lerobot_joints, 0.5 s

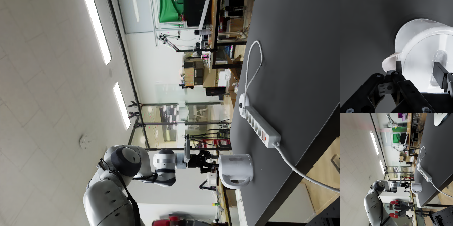R joints -19 50 62 -98 -48 118 -35, 563 342 167, 0 0 -100, -100 -5 0, 50. Camera -25 -579 300, 73 68 11, 7 9 -99
{"j1.pos": -18.9, "j2.pos": 49.6, "j3.pos": 61.8, "j4.pos": -98.5, "j5.pos": -48.0, "j6.pos": 117.5, "j7.pos": -34.9, "grip.pos": 57}

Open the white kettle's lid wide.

{"j1.pos": -18.2, "j2.pos": 50.0, "j3.pos": 60.8, "j4.pos": -98.2, "j5.pos": -48.2, "j6.pos": 117.9, "j7.pos": -35.0, "grip.pos": 57}
